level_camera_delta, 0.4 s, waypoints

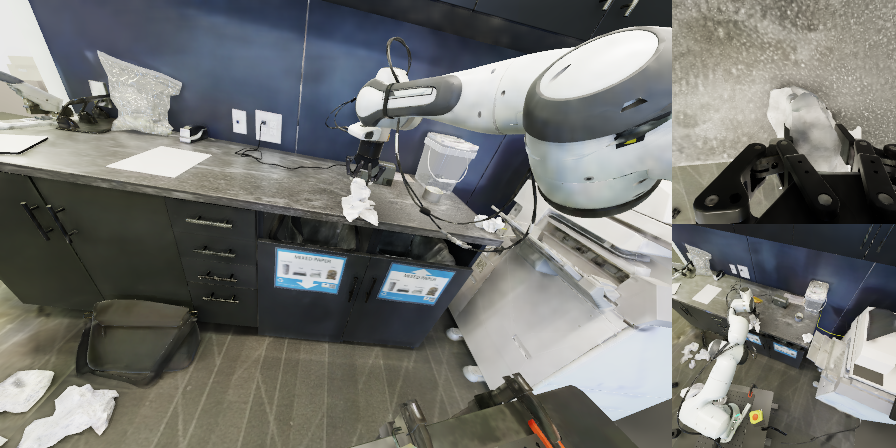R 138 289 731, -2 100 7, 99 3 -12, 45. Camera 380, 10 53 84, 98 -18 0

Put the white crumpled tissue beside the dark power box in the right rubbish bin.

R501451485500500500460
